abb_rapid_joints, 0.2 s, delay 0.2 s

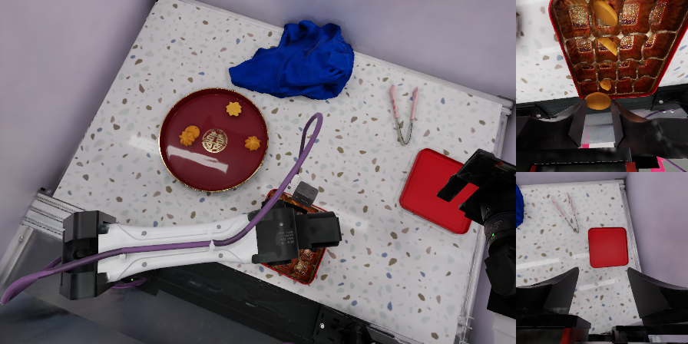R joints -1 76 77 -40 13 0, 362 -348 262, 75 -24 -61, -19 -97 15, 89. L joints -64 110 95 -70 -4 -56, 143 -31 113, 10 -4 -99, -14 -99 2, 42. Camera 153 0 757, 20 8 -98, 35 -94 0
T_ROB_R: MoveAbsJ [-0.6,75.6,76.6,-40.0,13.3,-0.1], vmax, fine, tool0;
T_ROB_R: g_MoveTo 89.2;
T_ROB_L: MoveAbsJ [-64.4,110.4,95.1,-70.3,-4.2,-55.8], vmax, fine, tool0;
T_ROB_L: g_MoveTo 42.3;

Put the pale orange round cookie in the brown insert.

T_ROB_L: MoveAbsJ [-71.8,122.6,108.4,-73.1,-5.8,-66.6], vmax, fine, tool0;
T_ROB_L: g_MoveTo 0.0;
